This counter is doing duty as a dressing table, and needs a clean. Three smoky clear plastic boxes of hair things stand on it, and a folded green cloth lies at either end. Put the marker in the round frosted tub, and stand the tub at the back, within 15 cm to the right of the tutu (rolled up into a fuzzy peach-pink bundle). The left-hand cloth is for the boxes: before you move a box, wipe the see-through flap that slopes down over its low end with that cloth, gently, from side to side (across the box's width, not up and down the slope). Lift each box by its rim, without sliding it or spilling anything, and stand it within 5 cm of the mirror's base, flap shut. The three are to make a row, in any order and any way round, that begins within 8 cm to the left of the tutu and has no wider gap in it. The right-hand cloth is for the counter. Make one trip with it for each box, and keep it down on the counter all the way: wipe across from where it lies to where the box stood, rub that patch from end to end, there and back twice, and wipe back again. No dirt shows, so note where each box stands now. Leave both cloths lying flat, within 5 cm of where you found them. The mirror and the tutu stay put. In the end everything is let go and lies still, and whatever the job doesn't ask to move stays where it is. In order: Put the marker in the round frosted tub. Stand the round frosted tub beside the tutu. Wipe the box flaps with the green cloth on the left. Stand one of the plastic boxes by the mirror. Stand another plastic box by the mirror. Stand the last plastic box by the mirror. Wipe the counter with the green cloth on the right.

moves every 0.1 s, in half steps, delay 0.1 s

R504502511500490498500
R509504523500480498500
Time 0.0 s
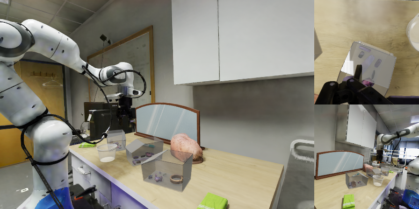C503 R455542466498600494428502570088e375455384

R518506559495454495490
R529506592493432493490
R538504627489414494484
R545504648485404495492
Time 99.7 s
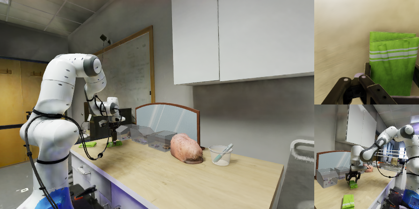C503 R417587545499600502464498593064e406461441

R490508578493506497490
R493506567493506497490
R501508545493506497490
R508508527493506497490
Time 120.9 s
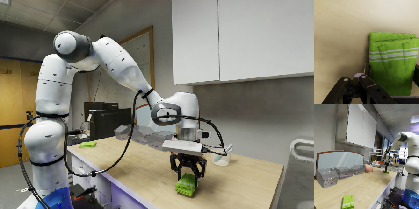C503 R527586396500600500415500553064e427458407

R547522392502494502490
R548522388502494502490
R546520398
R545520409
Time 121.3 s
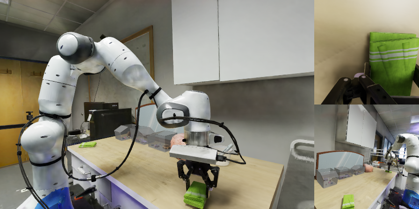C503 R531586382500600499415500553064e431460406

R541520430502494500490
R538520447
R530522469
R526522486
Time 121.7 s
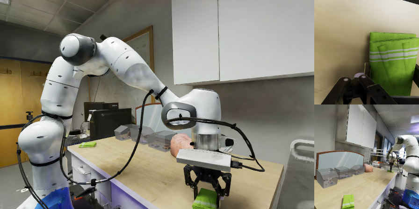C503 R535585370500600499415501553064e435462404

R521522494
R518522498
R516522499
R514522499
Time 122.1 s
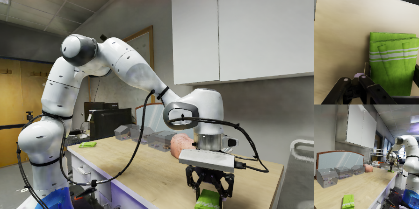C503 R536585370500600499415501553064e437463404

R514520497
R509516496
R506508499
hold
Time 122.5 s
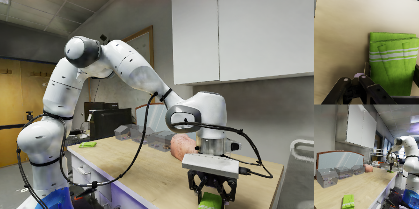C503 R537588369500600500414500551064e439464404

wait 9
R497496505498500498490
R497494507498498498490
R486494519497492496490
R474494532495486497490
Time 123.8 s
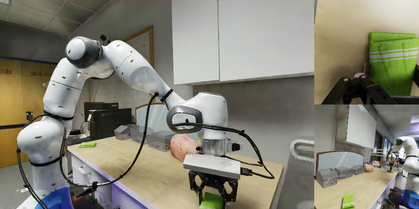C503 R538588370500600500414500550064e438464404

R454494552495480497490
R437494568495476495490
R423494581495472495490
R412494590497470495490
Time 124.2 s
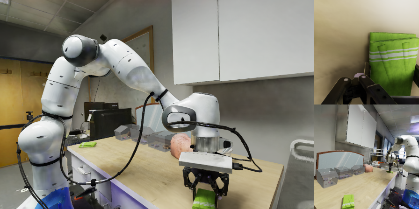C503 R533588377499600499410500543064e435462405

R407496593499470496490
R406496591499472496490
R404498591499472496490
R408496588499474494490
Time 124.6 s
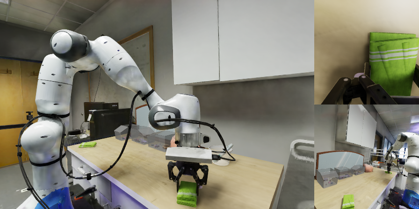C503 R520588392499600499404499527064e423456405

R406498591499476494490
R407498593499476496490
R409498592501478496490
R409498592501478496490
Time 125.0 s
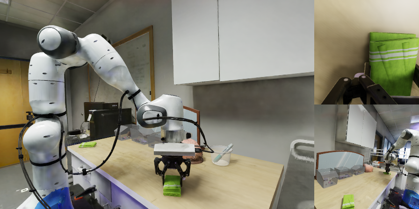C503 R508588405498600499401499513064e413453403

R408498590501478494490
R410498590501478494490
R411498592501478494490
R411498592501478494490
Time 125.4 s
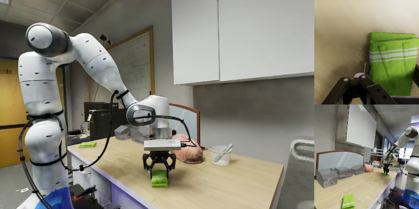C503 R497588417498600500400498501064e405452401

R412500590501478494490
R414498589501478494490
R414498587501478496490
R414500587501478496490
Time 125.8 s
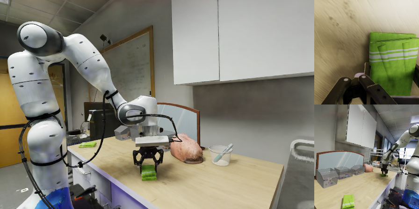C503 R483588433498600500401498486064e397451399

R414500587501478496490
R416500589503478495490
R412500590503478495490
R413500592504478497490
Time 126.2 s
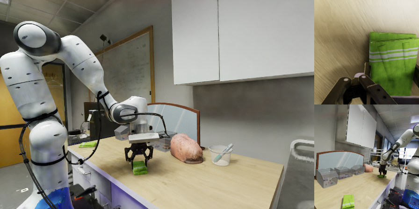C503 R473588444498600499403498474064e393451398

R418500586504478497490
R425500583504480497490
R449502572504484497490
R472502563504488497490
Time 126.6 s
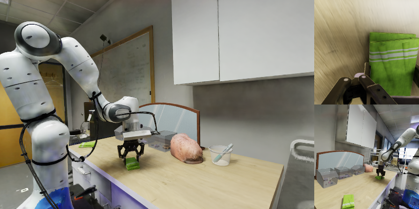C503 R461588458499600498408498460064e391451398

R509502555502494498490
R540504553
R564506554502500500490
R581512557
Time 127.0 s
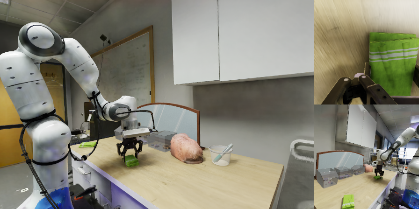C503 R463587464500600499410500457064e393451401

R591516555
R597518553
R601520553499500504490
R600520551
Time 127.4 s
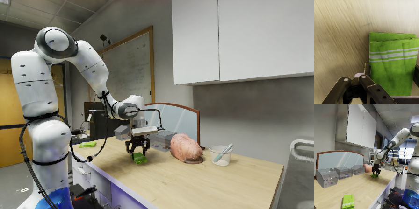C503 R474587471500600500410500457064e402451409

R600518549
R602516548
R602514548
R604512548498500500490
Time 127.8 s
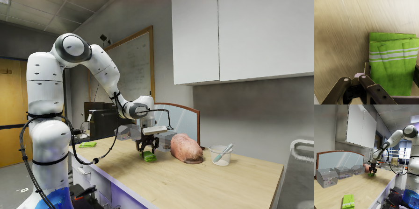C503 R488587477500600500410500457064e411454417

R588510541
R572508532500498498490
R534508515
R502506502500498498490
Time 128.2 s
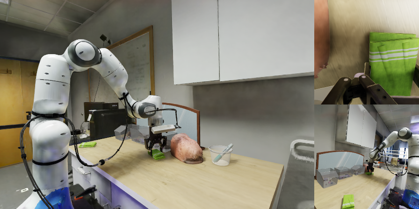C503 R497587482501600500410501457064e417456422

R468506484
R441504471
R419502462
R405496456
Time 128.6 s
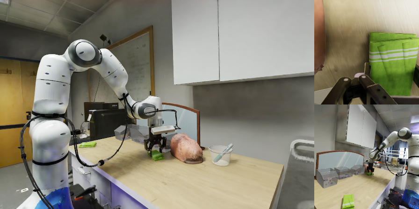C503 R494588480499600500410499457064e416456421

R398496454
R396496450501502494490
R396496450503502493490
R396498450503502493490
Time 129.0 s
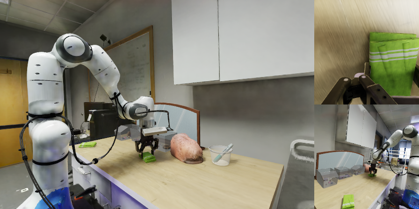C503 R480588474498600499410498456064e407453414

R396498452501504494490
R396498452501504494490
R403498455
R412498459
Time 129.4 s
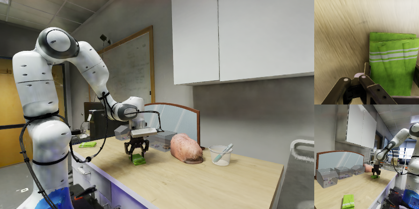C503 R468588468498600499410498456064e399451406

R430498466501502496490
R446498474
R466498485
R480498492
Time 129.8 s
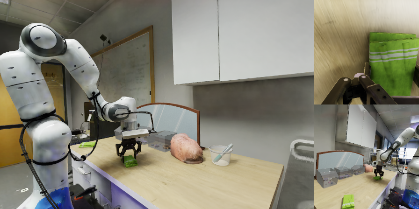C503 R458588463498600499410498456064e391451399

R487498497
R490498500
R494498501
hold
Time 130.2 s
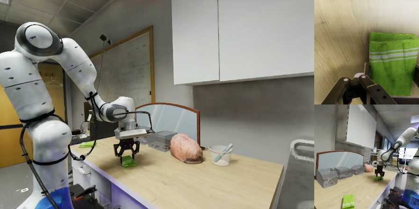C503 R456588462499600499410499457064e390451397

hold
hold
hold
hold
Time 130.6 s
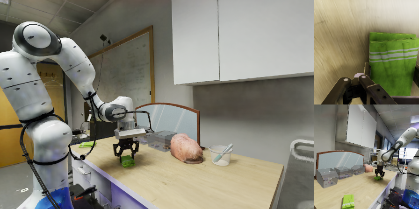C503 R456588462500600500410500457064e389451396

R504502501
R507502503
R520502510
R534504515
R557506527
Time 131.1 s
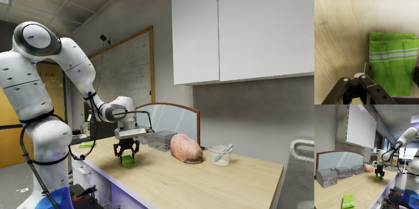C503 R457587463501600501409501458064e390451397

R575508536
R589512543497498505490
R597516545495496507490
R602518548495494507490
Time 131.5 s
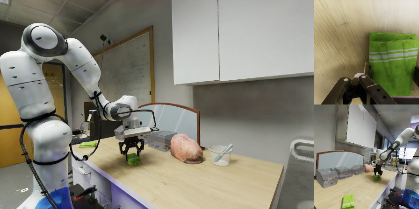C503 R465586466502600501409502459064e394451401

R602520548495494507490
R600520549495496507490
R598518549496496509490
R598516551496496509490
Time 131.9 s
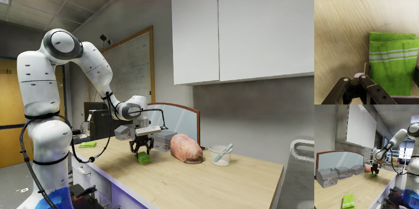C503 R480587473503600501409503459064e405452411

R600516551496496509490
R596514550498496509490
R592514548498496509490
R569512537499496506490
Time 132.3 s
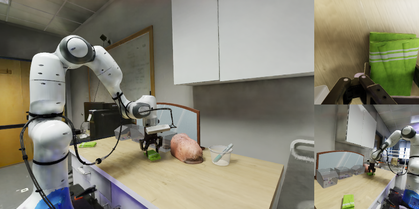C503 R492586479503600500409503459064e412454418

R549510529501496506490
R508510509501494506490
R476510495501494506490
R447508480501494506490
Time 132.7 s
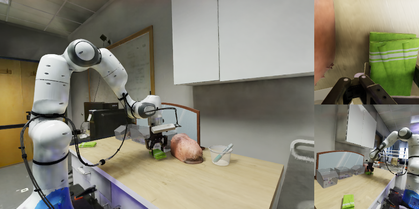C503 R498587482504600500409504459064e416456421

R422508469501496506490
R406502462501496504490
R397498458
R395496456
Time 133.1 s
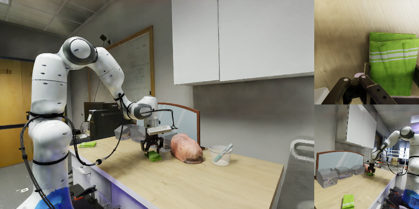C503 R488588477502600500409502458064e411454417

R395496454
R395496454
R395496454502500502490
R397496454
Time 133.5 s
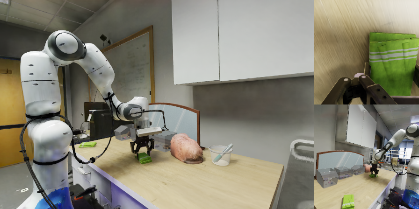C503 R476588472501600500410501457064e404452410

R400498451
R420498449500502500490
R439498443500504500490
R474498436500510500490
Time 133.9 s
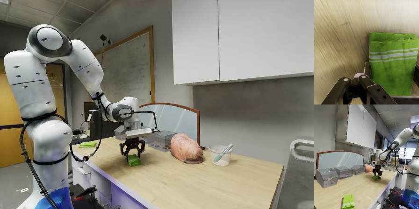C503 R462588464500600500409500458064e395451401

R505498427498516500490
R537498415498522500490
R558498406498528500490
R568500402498530500490
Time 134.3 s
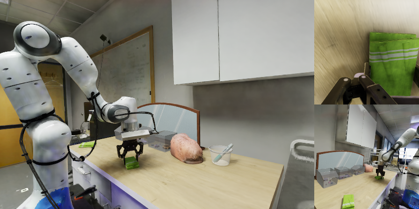C503 R464588454501600500406501466064e391451396

R572500403498530500490
R575500407498530502490
R579500408498530502490
R585500409498530502490
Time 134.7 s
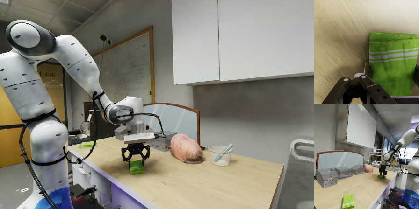C503 R474588440501600501401501483064e391451395

R589504408496530503490
R589506408497528505490
R591510408495528505490
R591510408495528505490
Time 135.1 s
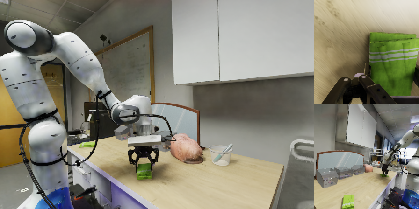C503 R485587427501600502400501500064e395451396

R591512408497528505490
R589512408497528507490
R588512410499530506490
R588512410500530508490
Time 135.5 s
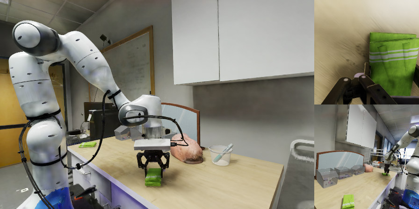C503 R496587414502600501401502517064e402451398

R588512410500528508490
R588512410500526508490
R588514410500526508490
R586514411500526510490
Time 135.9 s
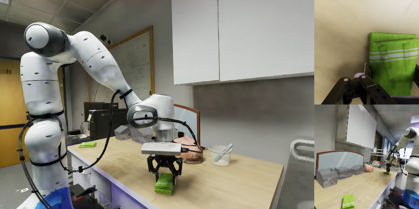C503 R508587401502600501406502533064e411453401

R586514413500526510490
R588514412500526510490
R588516412502526508490
R590516412502524508490
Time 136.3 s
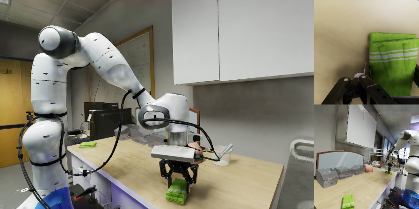C503 R519587388502600501413501549064e421455403

R590518412502524508490
R587516419502520508490
R583514426501516506490
R572512442499510504490
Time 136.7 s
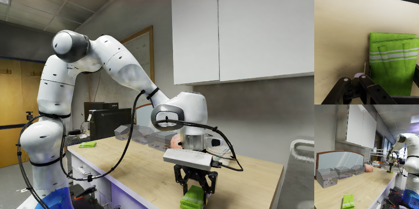C503 R530586375502600500420501560064e430459404

R562512454501506504490
R542512475
R527514490503500505490
R516514499503498505490
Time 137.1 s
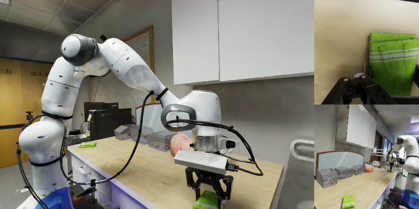C503 R536586369502600498422503563064e436462405

R511514502505498505490
R509514502505498505490
R509514502505498505490
R509514502505498505490
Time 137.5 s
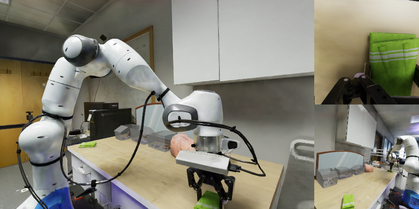C503 R536586369501600498423502563064e437463405

R508512500
R506508501
R502502502
hold
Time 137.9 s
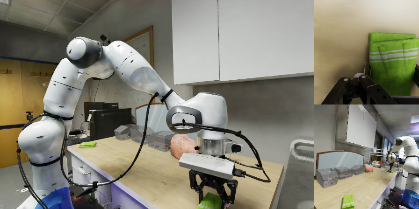C503 R537588369500600500422500563064e439465405

hold
R496498503
R496498503
R496498501
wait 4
R494500501500500500514
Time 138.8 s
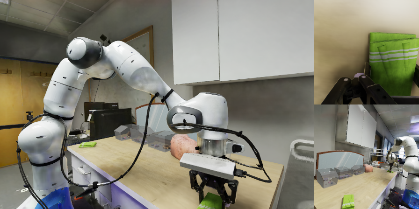C503 R538588369500600500422500563064e440465405

R490500502500498502513
R482480504499498504524
R476460503499498506515
R478414501499498506510
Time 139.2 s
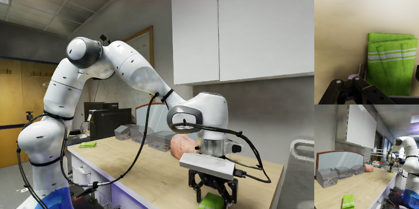C503 R537588370498600500422498562080e439464405

R479374498497500507505
R489342496
R499328496496504499500
R509352496495506495500
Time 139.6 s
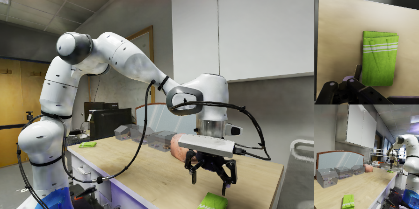C503 R535571370496600502420496560088e432460403

R518380496494506491500
R513432495493506495500
R509470496492506500500
R503496495493506504500
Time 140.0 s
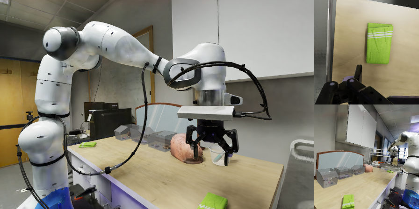C503 R537552370502600503420499560088e424457401

R503504495491506504500
R503504493491506504500
R505504493491506504500
R505504495495504503500
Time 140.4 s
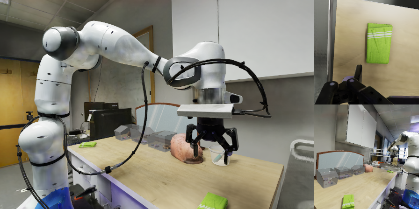C503 R537552370501600502421499561088e424457401

R505504495
R505502493
R503500495
R502498498
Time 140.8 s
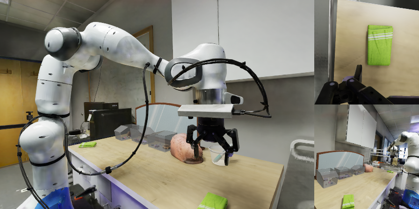C503 R537553369500600500422500562088e425457401

hold
hold
hold
hold
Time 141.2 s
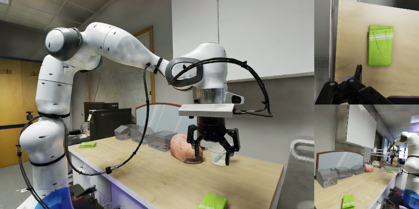C503 R537553369500600500422500562088e426457402

hold
hold
hold
hold
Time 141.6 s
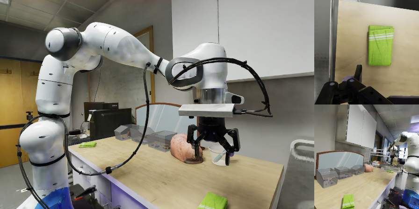C503 R537553369500600500422500562088e426457402

hold
hold
hold
hold
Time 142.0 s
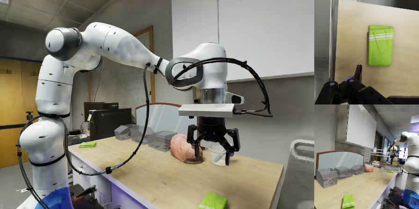C503 R537553369500600500422500562088e426457402

hold
hold
hold
